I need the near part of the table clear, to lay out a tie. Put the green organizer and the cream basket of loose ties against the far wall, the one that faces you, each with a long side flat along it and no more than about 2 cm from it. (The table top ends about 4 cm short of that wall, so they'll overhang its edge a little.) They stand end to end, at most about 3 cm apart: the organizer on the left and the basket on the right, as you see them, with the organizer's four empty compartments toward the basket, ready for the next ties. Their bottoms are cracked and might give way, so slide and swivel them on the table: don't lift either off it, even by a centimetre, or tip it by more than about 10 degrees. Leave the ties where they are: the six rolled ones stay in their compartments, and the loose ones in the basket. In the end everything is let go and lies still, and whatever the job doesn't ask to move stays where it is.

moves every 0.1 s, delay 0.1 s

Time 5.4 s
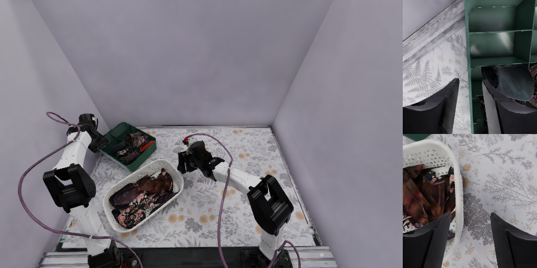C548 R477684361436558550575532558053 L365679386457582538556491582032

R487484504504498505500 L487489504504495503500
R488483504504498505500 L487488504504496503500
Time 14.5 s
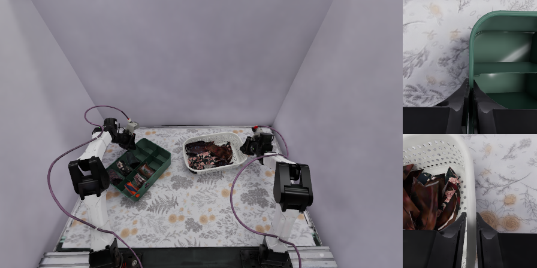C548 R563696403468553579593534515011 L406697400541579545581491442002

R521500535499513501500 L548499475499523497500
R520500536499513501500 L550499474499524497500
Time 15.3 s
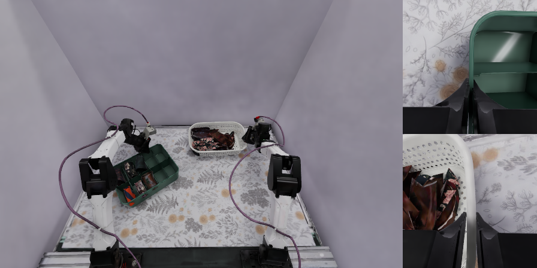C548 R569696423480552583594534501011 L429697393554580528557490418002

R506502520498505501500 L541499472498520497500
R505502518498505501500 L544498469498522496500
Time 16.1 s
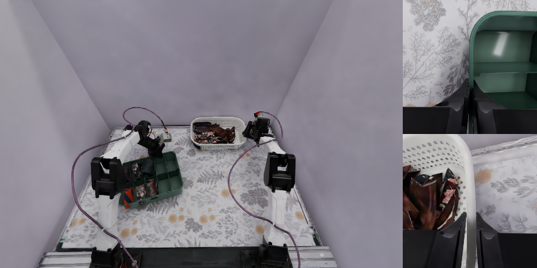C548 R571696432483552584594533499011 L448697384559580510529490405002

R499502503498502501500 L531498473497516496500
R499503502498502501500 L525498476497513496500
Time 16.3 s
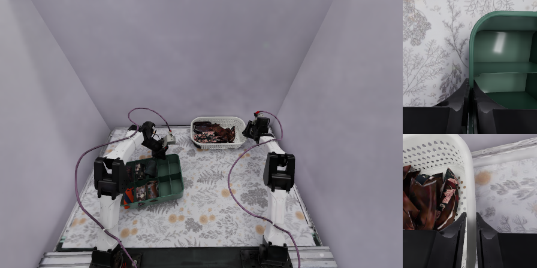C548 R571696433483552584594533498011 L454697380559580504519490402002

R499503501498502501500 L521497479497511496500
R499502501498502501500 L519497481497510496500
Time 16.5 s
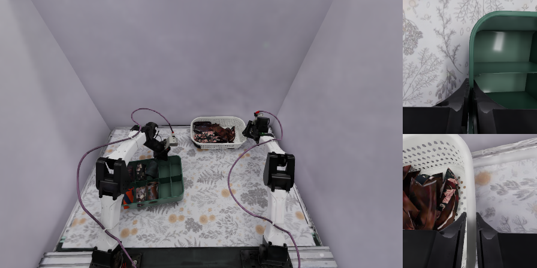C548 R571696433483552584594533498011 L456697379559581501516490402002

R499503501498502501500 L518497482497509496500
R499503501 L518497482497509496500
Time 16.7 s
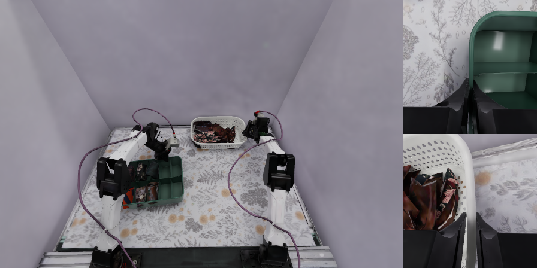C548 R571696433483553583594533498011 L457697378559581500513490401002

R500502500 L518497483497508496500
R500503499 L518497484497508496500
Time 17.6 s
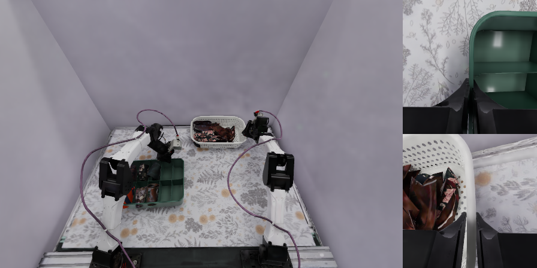C548 R571696433484553583594534497011 L460697375559581496506490401002

R500502499 L508498491497502496500
R500502499 L507498492497502496500
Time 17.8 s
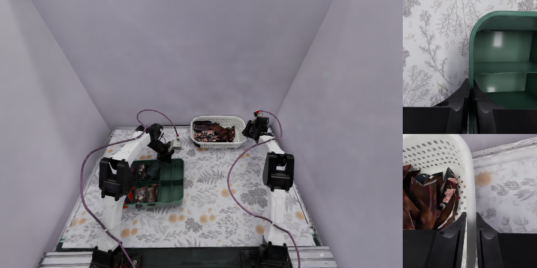C548 R571696433484553583594534497011 L461697375560580495505490401002

R500502499 L506499494497501497500
R500502499 L504499495498500498500
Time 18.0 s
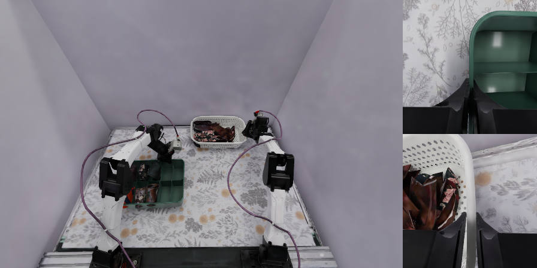C548 R571696433484553583594534497011 L461696374560580494504490401002

R500502499 L504500497
R500502499 L503500498
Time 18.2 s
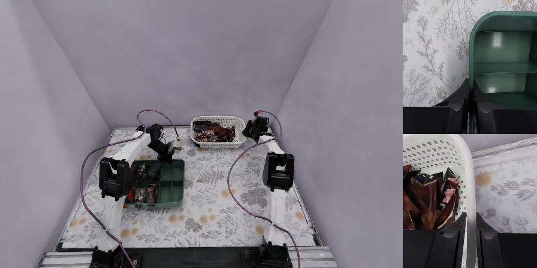C548 R571696433484553583594534497011 L462696374561579493503490401003

R500502499 L502500498
R500502499
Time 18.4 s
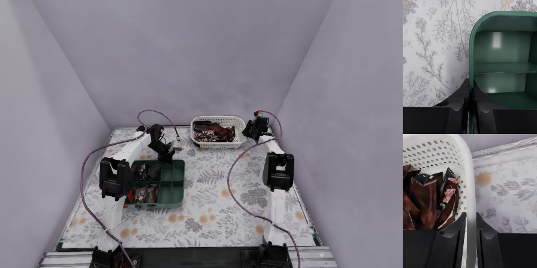C548 R571696433484553583594534496011 L462696374561579493502489401003

hold
R500502499
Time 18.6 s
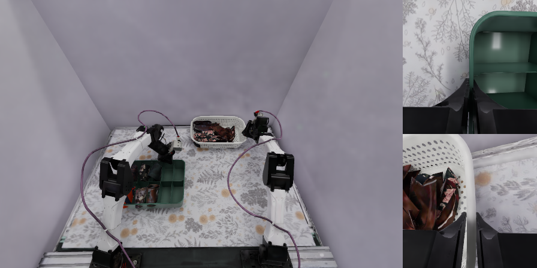C548 R571696433484553583594534496011 L462697374561579493502489401003

R500502499 L500498499
L499498499
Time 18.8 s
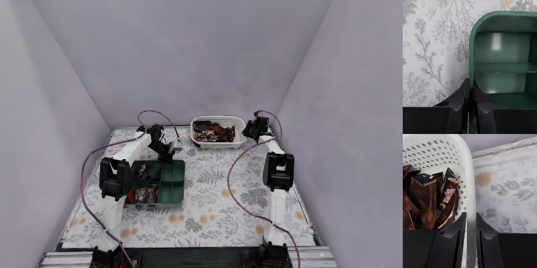C548 R571696433484553583594534496011 L463697373562578493502489401003

L499498499
R500502499 L499498500
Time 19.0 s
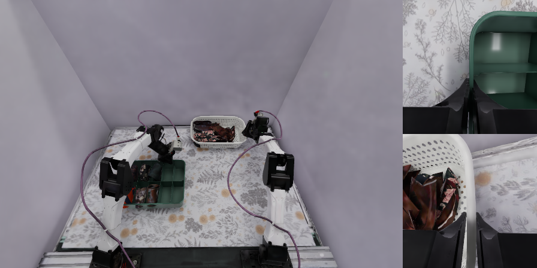C548 R571696433484553583594534496011 L463697374562578493502489401003

L499498500
R500502499 L499498500
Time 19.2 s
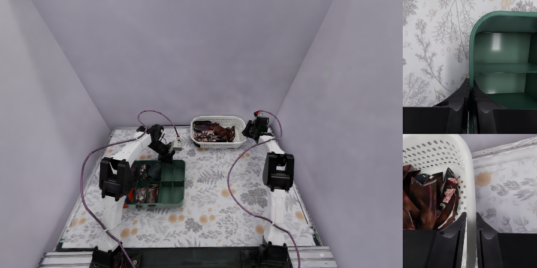C548 R571696433484553583594534496011 L463697374562578493503489401003

L499498499
L499498499
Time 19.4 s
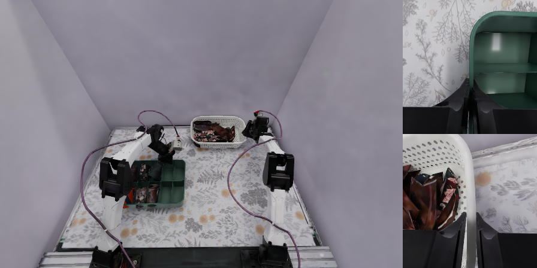C548 R571696433484553583594534496011 L463697374562578493503489401003

R500502499500500500538 L499498499499499500529
R500502499500500500538 L499499499499499501529
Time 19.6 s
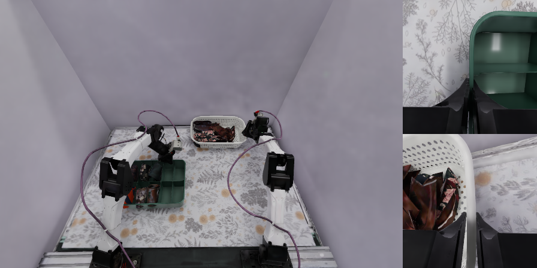C548 R571696433484554583594535495018 L463696373563577493504488401007

R500500500501499500530 L497500501501501501523
R499492504503498499500 L495504505503502503500
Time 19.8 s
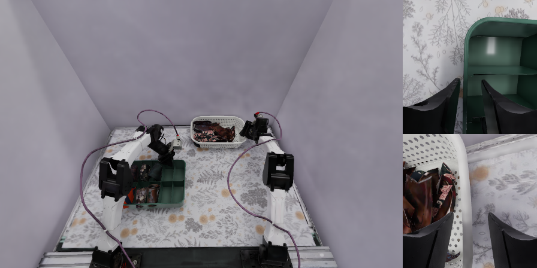C548 R571699432485556582593535493047 L464695372564576492505485401030

R499491504504498499500 L494507506504502504500
R499491504504498499500 L495508507504502504500
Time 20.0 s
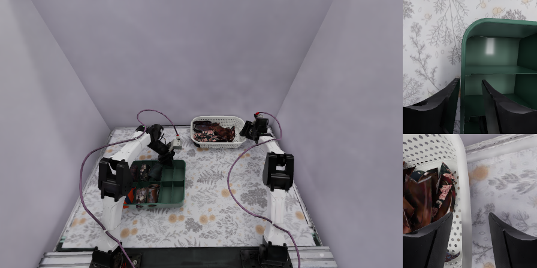C548 R571699432485556582593535493048 L464694371564576491505484401031

R499492504504498499500 L495507507504502503500
R502485502503498499500 L494499508506502503500
R504479500503498499500 L493491508507501503500
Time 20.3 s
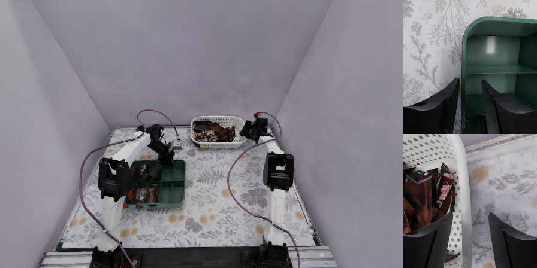C548 R571699432485556582593535493048 L463695372563577492504486401031

R509466496503498499500 L492475509511501502500
R511453493503498499500 L490458511514500501500
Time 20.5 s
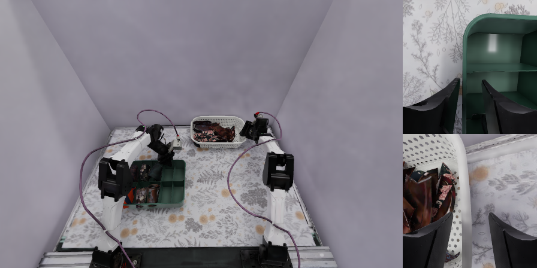C548 R571699432485556582594535494048 L463695372562578492504487401031

R513438482503498497500 L496442507516495501500
R515421475504499494500 L501434502515490501500
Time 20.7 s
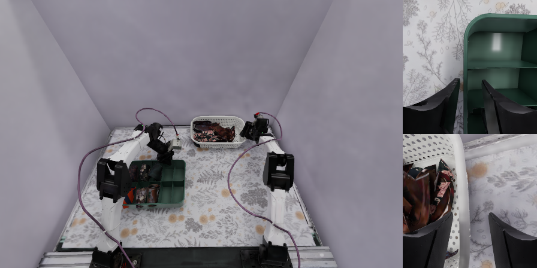C548 R572699430484559579594534493048 L462688373562578498503494400031

R512423480507499494518 L502451500511491501500
R507430474506498491518 L506469492504486501500
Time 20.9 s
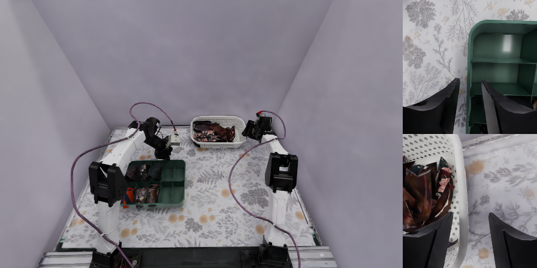C548 R574688427486557581594532494053 L462675373562578508507505400031

R504449467504499488513 L508488487499483501500
R503468462500499488500 L508498484495481502500
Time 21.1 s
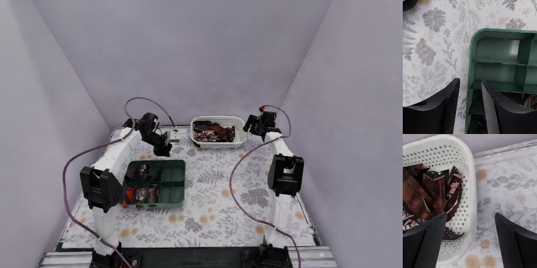C548 R575680424486555583596529496066 L464672370562578511512505401031

R504467459500500486518 L507492484498479501513
R506457461502501484518 L506484484500477500513
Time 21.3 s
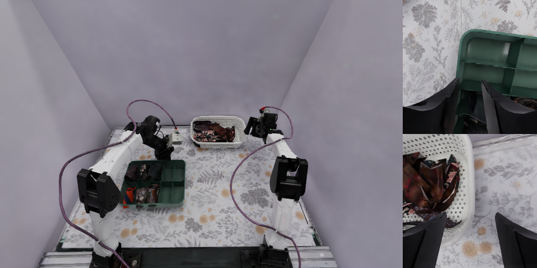C548 R576680417489558581597524496071 L465672366560579513519502402034

R505454463503501484513 L503486484501477500509
R503452463503500484510 L500486481501475499508
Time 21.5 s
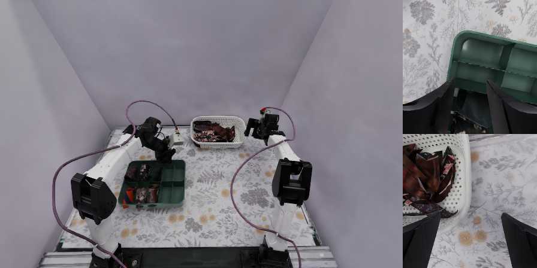C548 R576677413492559581598519495083 L466670363558580517525502403043

R502455462503500484509 L498490477501472499507
R503464465501500486507 L493495471500470499513
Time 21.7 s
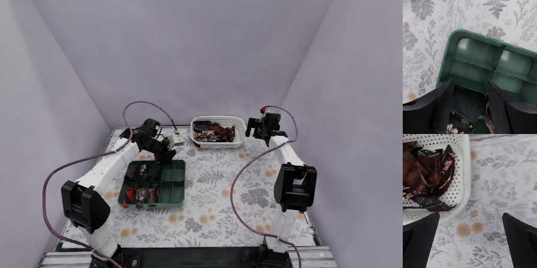C548 R576671408496558582599513496089 L466667358556580522534502406047

R503471469501500488500 L491494469501469499508
R503477480501501491500 L493495483502475499506
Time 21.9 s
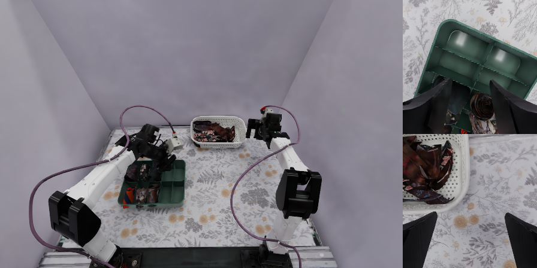C548 R577666403499557582600506497093 L465666349552580529547501412057

R502485487501501494500 L490497484502475499508
R501488492501501496500 L487501483501474499508
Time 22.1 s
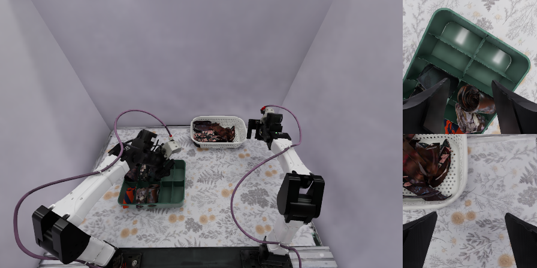C548 R577665401501557582600503497093 L464664345550580534554502416058

R501489493 L486507482500476500506
R500487494 L484502478501476500508
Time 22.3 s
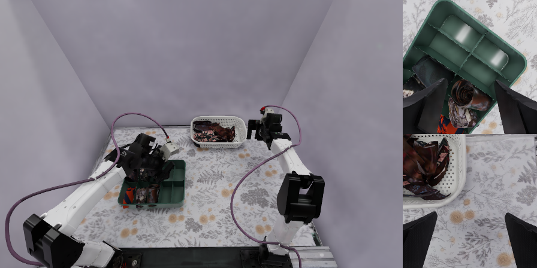C548 R577666401501558582600502497093 L462664341546580538561502421064

R500486494 L482500479502475499508
R500486495 L484504483501477500506
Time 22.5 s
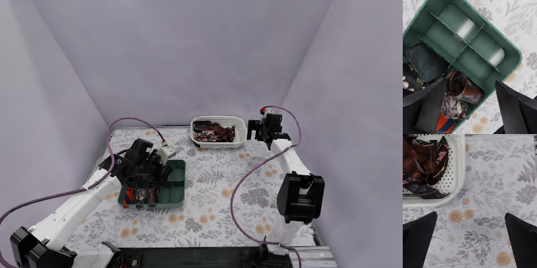C548 R577666400502558581600501496093 L460663335542580543570502428071

R500488497 L481505480501476500509
R500494498 L478506478500474500508
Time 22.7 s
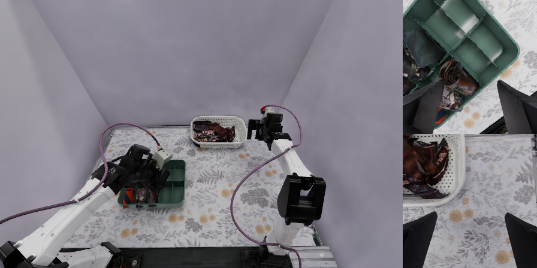C548 R577663400503557582600501496093 L458663331539579547574503433073

L479509479499477501506
R500504500 L475508477499475501509
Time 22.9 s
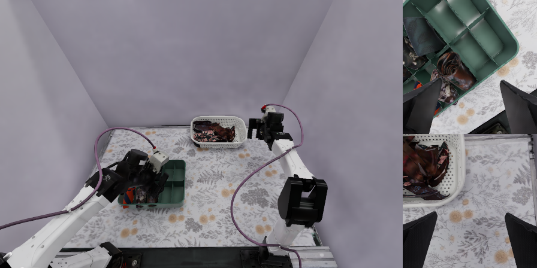C548 R577661399503556583600500496093 L455663327536579550580502440079

R499504501 L473509476499473501509
R499504501 L477513481498477502506
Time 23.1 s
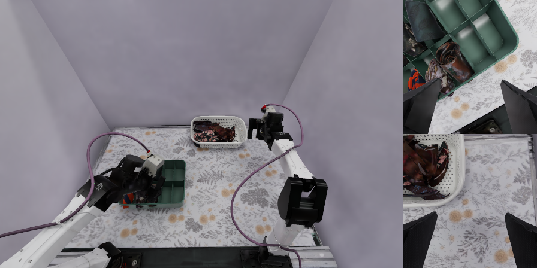C548 R577662399503556583600500496093 L453662323532578554585502447084

R500503501 L474514480497474502505
R500503501 L473515481498472501505
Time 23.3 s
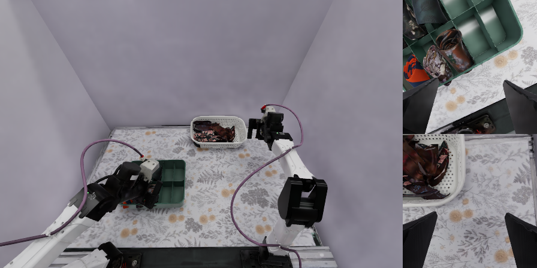C548 R577662399503556583600500496093 L449662317526578557590501456088

R500503501 L472523480497469501500
R500503501 L472525481498468501500
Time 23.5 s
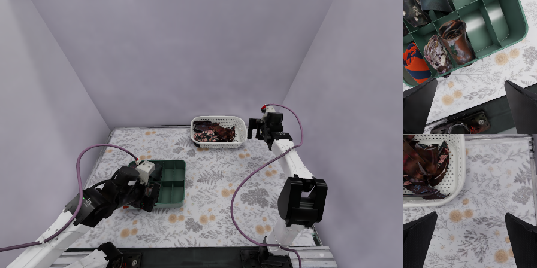C548 R577662399503556583600500496093 L447663314522579558593501464091

R500503501 L479521491499473501500
R500503501 L484523498499476502500
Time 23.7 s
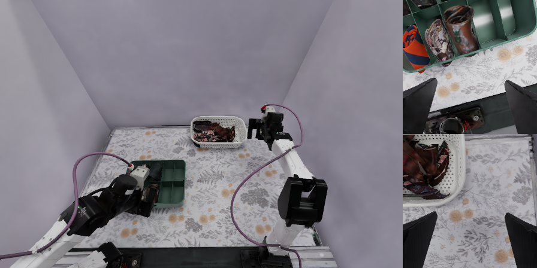C548 R577662399503556583600500496093 L444666310516579559597499474091

R500503501 L488524503500480502500
R500503501 L490525504500482502500
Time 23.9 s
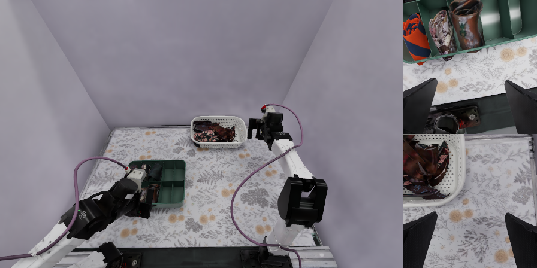C548 R577662399503556583600500496093 L442668309511580559598499483091

R500503501 L492521505501484502500
R500503501 L495516508503486501500
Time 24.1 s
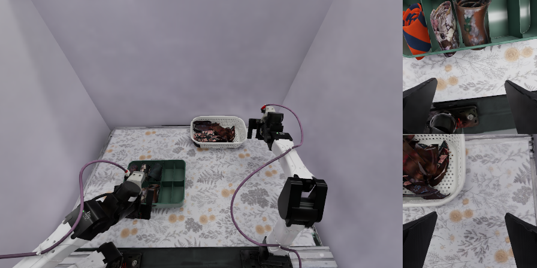C548 R577662399503556583600500496093 L441672307507581558599500488091

R500502501 L497514509503489501500
R500502501 L497514510503490501500
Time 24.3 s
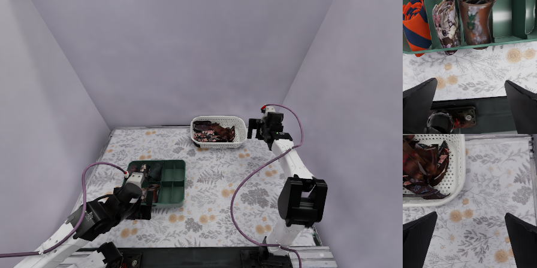C548 R577662399503556583600500496093 L440674307504581558600500493091

R500502501 L498512511504491500500
L499512511504491500500
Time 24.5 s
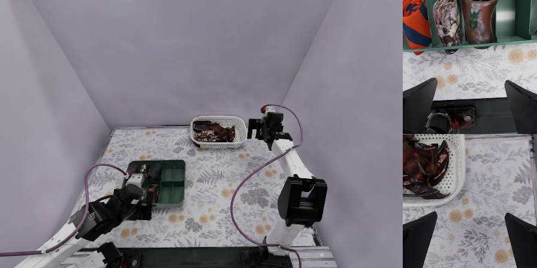C548 R577662399503556582600500496093 L440676307503582558600500495091

L499510511504492500500
L500507511504493501500
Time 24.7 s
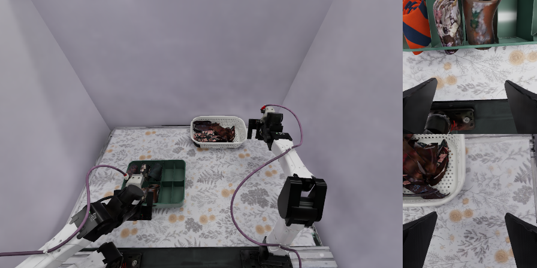C548 R577663399503557582600500496093 L440677307502582558600500497091

L500505511504494501500
L500504510504495501500
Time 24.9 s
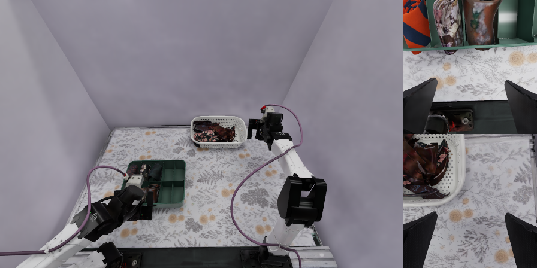C548 R577663399503557582600500496093 L440677307502581558600499498091

L499505510504495501500
L499505510503495502500
